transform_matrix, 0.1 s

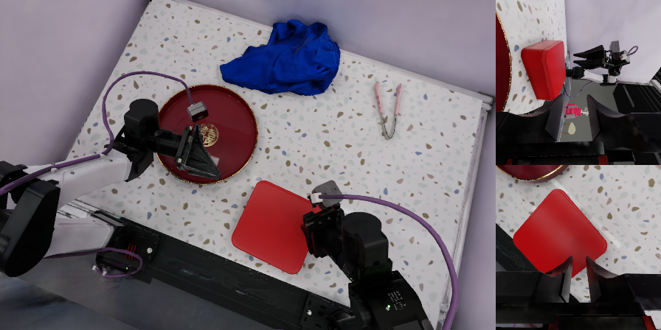R 201 -132 128, 41 50 -76, 69 -72 -11, 27. L 237 113 147, 12 -99 -10, 3 -10 99, 44. Camera 153 0 757, 20 8 -98, 35 -94 0
right matrix: 0.604 0.686 0.406 0.201 0.478 -0.719 0.505 -0.132 0.638 -0.111 -0.762 0.128; gripper: 0.027
left matrix: 0.993 0.035 0.116 0.237 0.119 -0.097 -0.988 0.113 -0.023 0.995 -0.100 0.147; gripper: 0.044

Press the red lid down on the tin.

right matrix: 0.328 0.815 0.477 0.186 0.388 -0.577 0.719 -0.177 0.862 -0.051 -0.505 0.157; gripper: 0.037
left matrix: 0.993 0.035 0.115 0.237 0.118 -0.098 -0.988 0.113 -0.023 0.995 -0.102 0.147; gripper: 0.045
